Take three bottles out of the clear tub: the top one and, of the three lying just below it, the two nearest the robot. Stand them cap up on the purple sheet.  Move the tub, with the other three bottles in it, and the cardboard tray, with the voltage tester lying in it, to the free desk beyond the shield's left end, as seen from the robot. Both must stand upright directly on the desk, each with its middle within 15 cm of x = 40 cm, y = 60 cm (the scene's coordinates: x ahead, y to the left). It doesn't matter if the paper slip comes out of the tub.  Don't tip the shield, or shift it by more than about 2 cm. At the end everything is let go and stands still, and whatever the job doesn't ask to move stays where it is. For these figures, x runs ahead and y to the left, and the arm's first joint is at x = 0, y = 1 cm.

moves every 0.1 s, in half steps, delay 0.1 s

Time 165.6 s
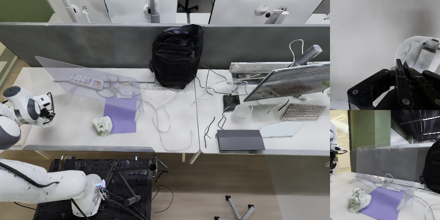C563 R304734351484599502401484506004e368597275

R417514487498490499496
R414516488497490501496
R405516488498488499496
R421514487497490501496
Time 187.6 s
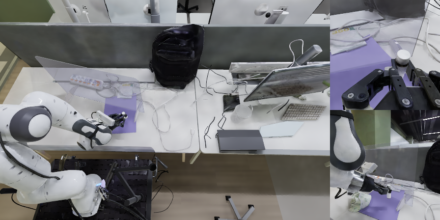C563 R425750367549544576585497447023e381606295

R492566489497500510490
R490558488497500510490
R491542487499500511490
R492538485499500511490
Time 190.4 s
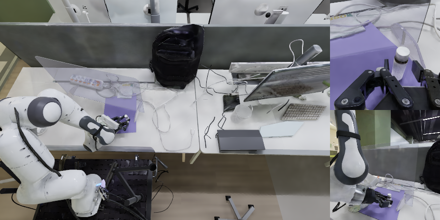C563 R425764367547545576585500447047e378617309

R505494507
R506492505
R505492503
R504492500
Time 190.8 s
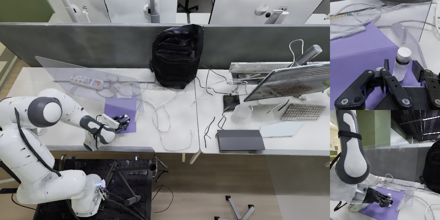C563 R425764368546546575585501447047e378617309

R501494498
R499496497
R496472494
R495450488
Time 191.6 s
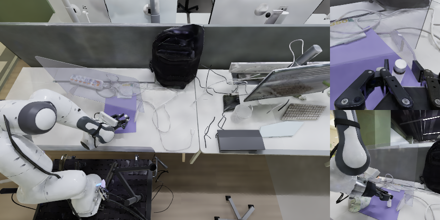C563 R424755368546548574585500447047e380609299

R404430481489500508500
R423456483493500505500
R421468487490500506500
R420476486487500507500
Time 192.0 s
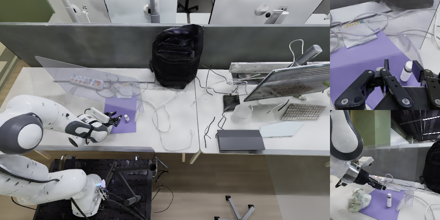C563 R413744366543554572586500448047e381599284

R407476489485500508500
R425478493490500506500
R422476494490500506500
R420476493488502505500
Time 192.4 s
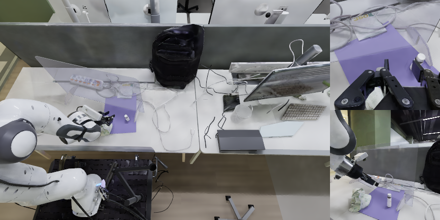C563 R402741365540561568586500449047e381597276

R409476490486502506500
R427480494490502506500
R424480495490500506500
R422482494487500507500
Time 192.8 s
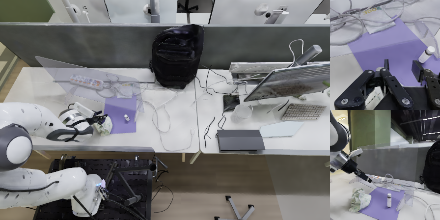C563 R390738364537567564586501449047e381595270

R411480493485500508500
R428484495488500505500
R427486494488500505500
R422490490487502504500
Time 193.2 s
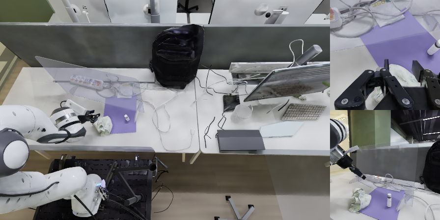C563 R379734363533573560587501450047e381594266

R410492488484500505500
R429496491487500503500
R427498490485500503500
R425502484483500503500
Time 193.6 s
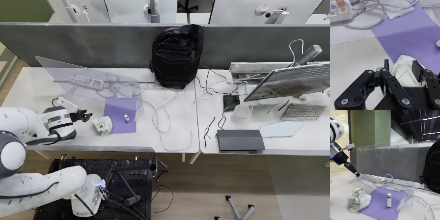C563 R367732362530577556587502451047e380593263

R412502482480500503500
R429504484486500502500
R427508481485498503500
R426512478483498503500
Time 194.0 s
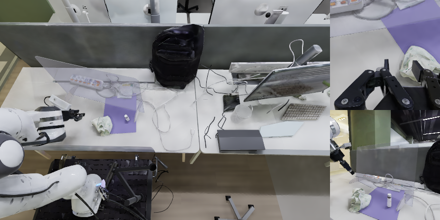C563 R355730361526582551588502453047e379593262

R414514474479498503500
R433516477484500501500
R429522475482498500500
R430528471480498499500
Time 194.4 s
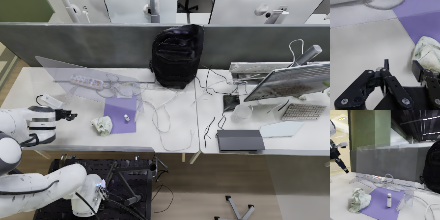C563 R344729359520586546590503456047e378593262

R417534469476498499500
R433534473479500498500
R431540472479498496500
R429544468478498495500
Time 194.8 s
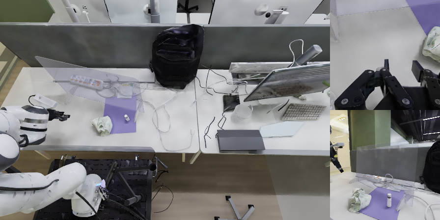C563 R332728357515590541591504459047e376594263

R418546463475496496500
R436544467478498495500
R433546464478498495505
R431546463476498494505
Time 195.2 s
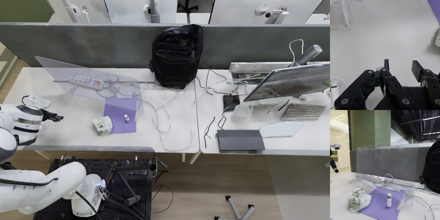C563 R321730354510593536592505462048e372594265

R419548457473496495500
R437546461477498493500
R433548459475498492500
R430550458473498491500
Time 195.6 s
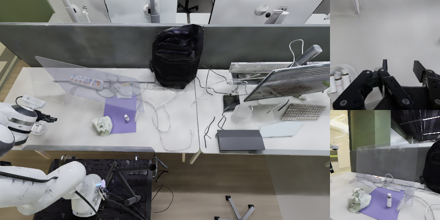C563 R310731351506595530594505465052e368596268

R419550452472496493500
R435548456475498492500
R432550452474498494505
R429552450472496493505
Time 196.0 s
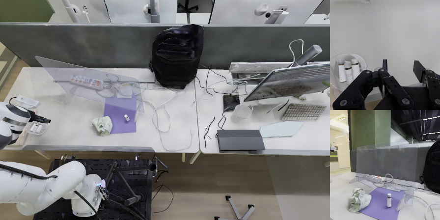C563 R299733349503597524595505468053e364597272

R417552447470494494500
R433550450472496493500
R430552449472496493500
R424556446470496494500
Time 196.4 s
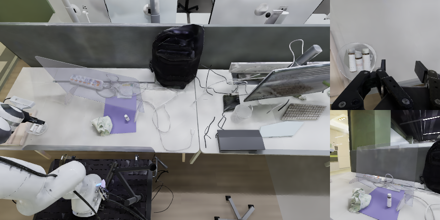C563 R288734346500598518596505472057e360600275

R415558441469496495500
R433554446472496493500
R439562451475498492500
R449568454475498492500
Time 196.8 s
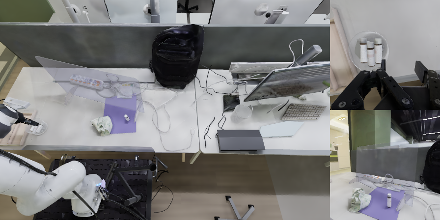C563 R277737344497599512597506475057e355603279

R452570453477500493500
R456570453478500491500
R465564453479500489500
R472560454480502490508
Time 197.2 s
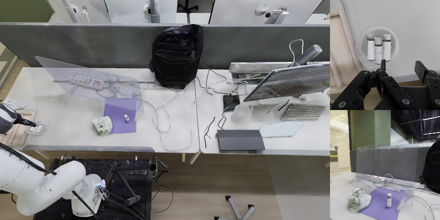C563 R270741343496600508597506476057e351606284

R478558455480502490508
R482556455483502489505
R485556454483502489500
R485556454483502489500
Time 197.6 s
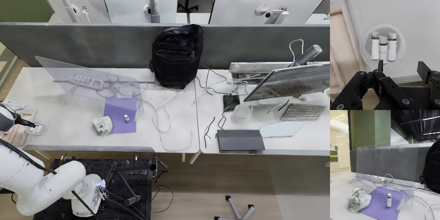C563 R267743343495600507597506477065e349609286

R487556455485502490500
R489554456485504490500
R493548456486504488500
R495544457486504488500
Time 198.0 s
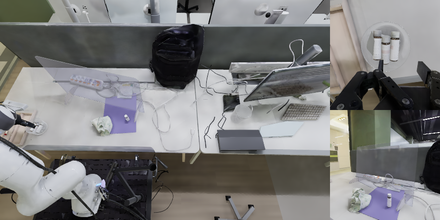C563 R265746343495600506597506477064e347610288

R498542456486504488500
R500540455486504488500
R502540456486504488500
R502536461488504489500
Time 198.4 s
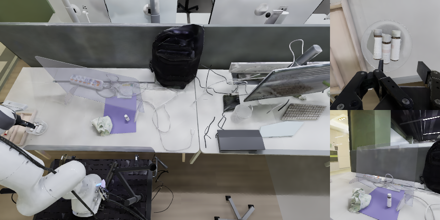C563 R265747341497600504597504478064e346611288

R500526473492504494500
R500512487495504497500
R502502496
R504494502
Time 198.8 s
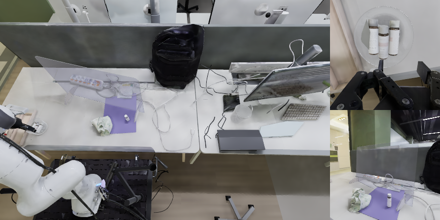C563 R264752337500600500597500476064e344613289

R504492502
R504494502
R506496501
R506496501
R506496501
R505496498
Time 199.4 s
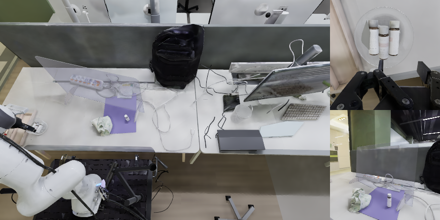C563 R264752337500600499597500475064e344613290

R504496497
R505496496
R505498496
R504498497
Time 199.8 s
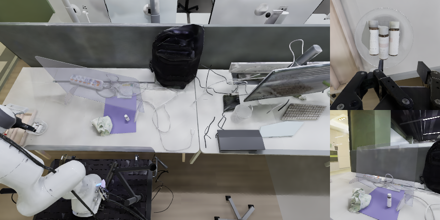C563 R264751338500600500597500475064e344613290

hold
hold
hold
hold
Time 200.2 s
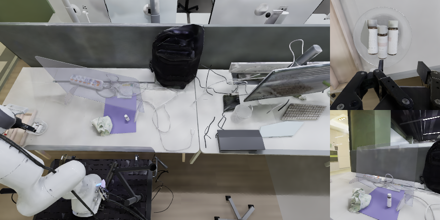C563 R265751337500600500597500475064e344613289

hold
R501526503500498500500
R503550504500496500500
R502568505
R497582510502494501500
R494578512
R490568515
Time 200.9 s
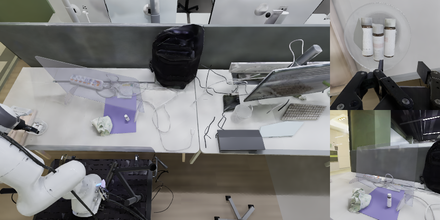C563 R267757336501600498597498477064e343615292

R487558516
R486550520
R483546520
R484548519
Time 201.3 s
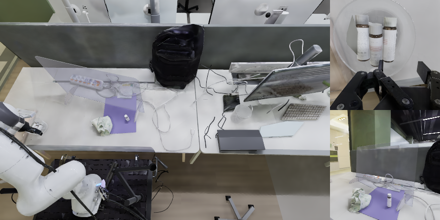C563 R268764335501600498598498478064e341619294

R484540519
R486532520
R486524518
R486520518
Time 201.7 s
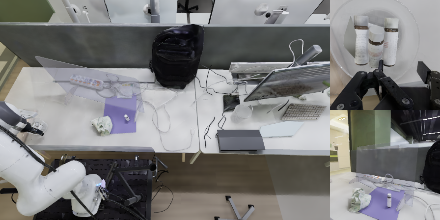C563 R267767336501600498598498478064e340620296

R486520518
R486520518
R487520516
R490516511
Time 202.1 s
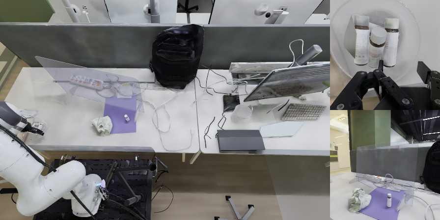C563 R267768337500600499598499478064e340621296

R493486505
R495458502
R498424499
R503392495
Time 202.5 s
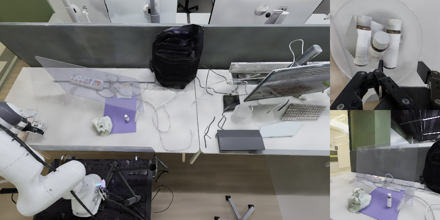C563 R265768339499600500597501478064e339622297

R495384511
R486388527
R489420526496500495474
R492452516493500496474
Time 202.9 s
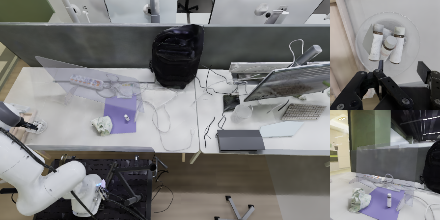C563 R261755344499600503597502477063e342618294

R496476503492498498478
R497486496490498497488
R496490495490496497500
R495490497490496497500
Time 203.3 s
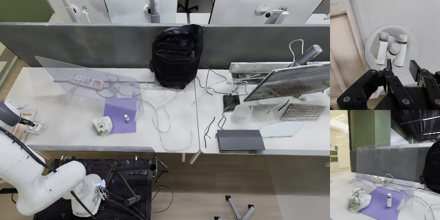C563 R260751348499600504597502476038e343618294

R496490495490496497500
R499490493490496497500
R502488487490496497500
R505488487492494498500e503494495
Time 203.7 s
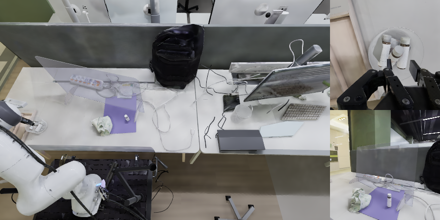C563 R258752349499600504597501475038e342619295

R506488483492494498500
R506488483492494498500
R505488485492496498500
R504488488
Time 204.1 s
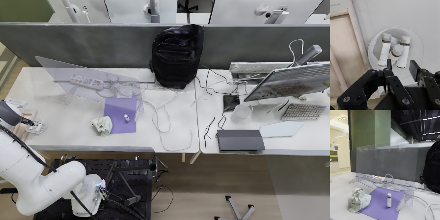C563 R258752348500600501597501477038e342619296

R504488493
R505490496
R504494497
R504498497
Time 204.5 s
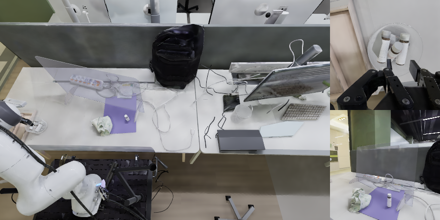C563 R258750348500600499598500478038e342619295

R504500497
R504502497
R504502497
R504502497
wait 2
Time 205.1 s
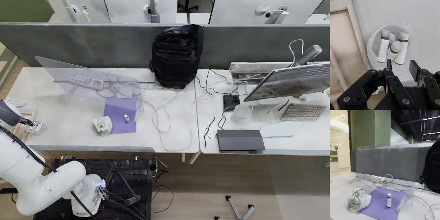C563 R259750347500600499598499478038e342619295

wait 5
R499504506502508501500
R499506511502516501500
R501508516502526501500
R500510522502532501500
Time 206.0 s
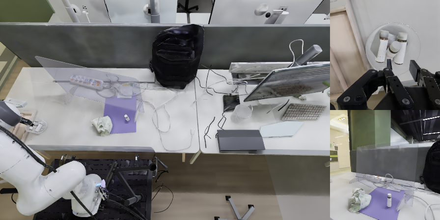C563 R259750347500600499597499475038e342618295

R500514527502536501500
R496516529502536501500
R494520530504536500500
R489526530504536500500
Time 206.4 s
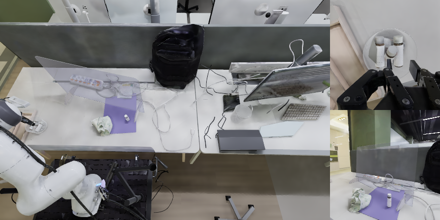C563 R261750349500600498592499460038e342618295

R485540526504526500500
R483554520504518502500
R480560517502510501500
R481562515503508499500
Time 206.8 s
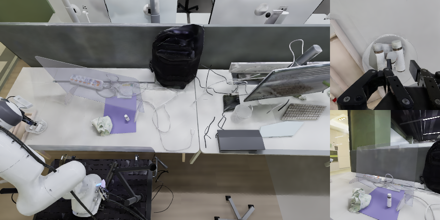C563 R262753351500600499586499450038e342620296

R480556517503506499500
R478552516
R480538517
R482532513
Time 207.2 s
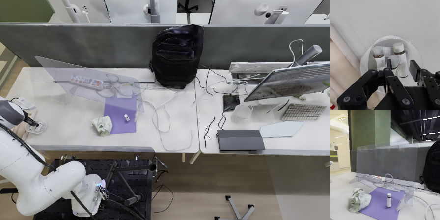C563 R262759351500600498585499448038e340623298

R486528511
R486526511
R487524512
R487524512
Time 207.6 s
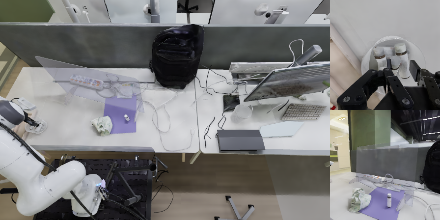C563 R261760352500600498585499448038e339624299

R488520510
R490512511
R493504510504500500462
R498498508502498501462
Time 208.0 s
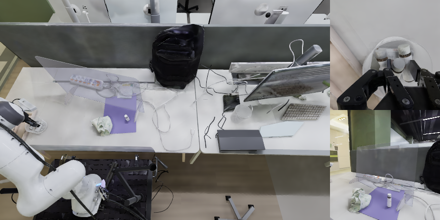C563 R260763352500600499585499447037e337626299

R502496505502498501465
R506500501500498500475
R506500501500500500479
R506500501500500500479
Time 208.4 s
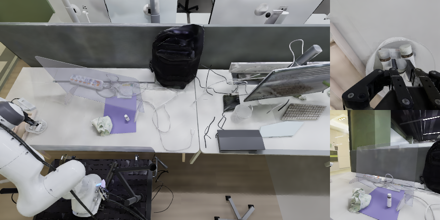C563 R259763353500600500585500447022e337626299

R507500499500500500479
R507500499
R507500499
R505500498
R505500498
R508488502
R511478505
R512462508
R513448509
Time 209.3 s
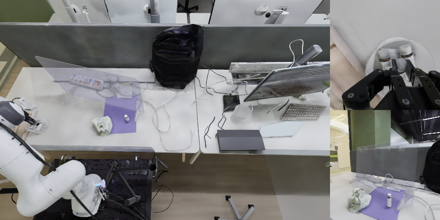C563 R260762354500600500585500447022e337626299

R509428505
R506412496
R504392488496494498490
R502378483495494497490
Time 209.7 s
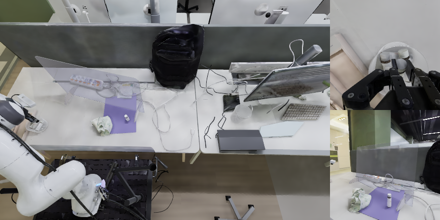C563 R261756358499600502584502445022e340623298

R503384477495494497490
R504396475494496499490
R503428472492496498490
R503456472491496500490
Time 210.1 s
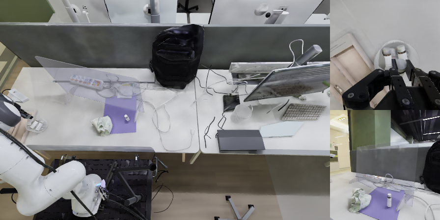C563 R261742359500600504584502446022e343617294

R502476474491496500490
R500484473491496500490
R497484474491496500490
R497482476491496500490
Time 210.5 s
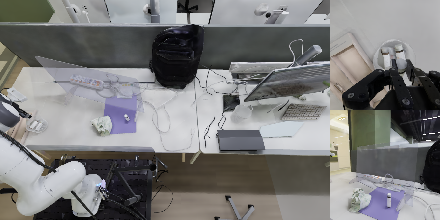C563 R262740358500600503584502446022e344615293

R497482480493496501490
R498484490
R500490496
hold
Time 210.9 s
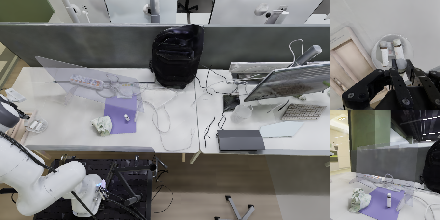C563 R261738356500600500585500447022e345615292

hold
R500504500
R500504500
R499504502
R497504501
R497502501
R497502501
R497502501
R497502501
R497502501
R497502501
R497502501
R497502501
R497502501
R496502503
R522500505504500497490
R548496507506502496490
R576492509510502494490
